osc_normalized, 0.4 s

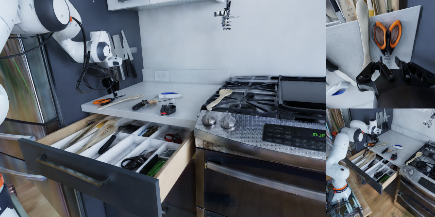R 644 473 38, 17 15 -97, -5 99 14, 50. Camera 39 -502 318, 68 65 -33, 68 -73 -6

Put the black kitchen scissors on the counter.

[-0.167, -0.282, 0.157, -0.021, 0.031, 0.017, -0.14]
